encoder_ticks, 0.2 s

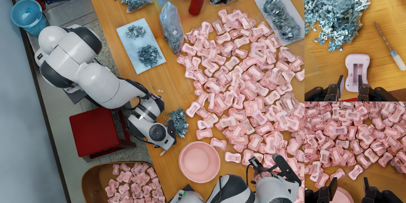R joints -1 -65 6 -164 7 120 5, 322 -445 345, 37 2 -93, -7 -100 -5, 52. L joints -89 23 7 -125 -5 146 -46, 84 -75 46, 0 2 -100, -53 -85 -1, 30. Camera 42 -102 1343, 11 14 -98, 77 -63 0
2037,1305,2116,179,2123,3411,2102,52,1035,2307,2133,629,1989,3706,1524,30

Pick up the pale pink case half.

2097,1261,2214,128,2204,3376,2232,52,1042,2307,2128,612,1983,3734,1544,29
